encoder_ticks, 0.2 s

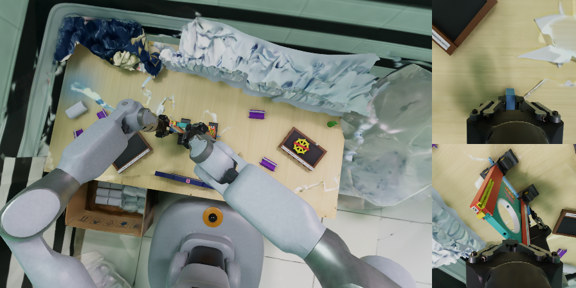R joints -126 -81 84 88 -52 33 -10, 567 134 237, 38 39 -84, -80 60 -8, 0. L joints 144 56 -71 -67 128 -8 -51, 565 233 22, 1 -24 -97, 100 1 1, 16. Camera 473 15 987, 6 2 -100, 15 -99 -1
619,1126,3008,3044,1460,2419,1938,0,3687,2684,1239,1286,3506,1956,1467,16

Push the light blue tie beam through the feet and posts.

617,1125,3007,3045,1460,2422,1941,0,3688,2688,1236,1284,3504,1952,1469,13
